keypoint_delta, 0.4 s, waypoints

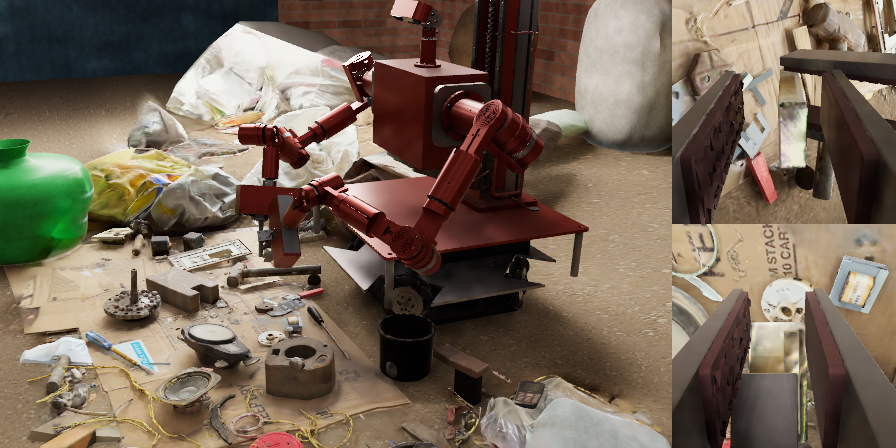R -180 709 1733, -5 94 -34, 92 18 34, 19. L -172 699 1704, -36 69 62, -14 -70 70, 28. Camera 898, 0 34 94, 100 0 0

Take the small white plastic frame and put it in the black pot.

R500500500518504506482497493 L500499501503518482495479521
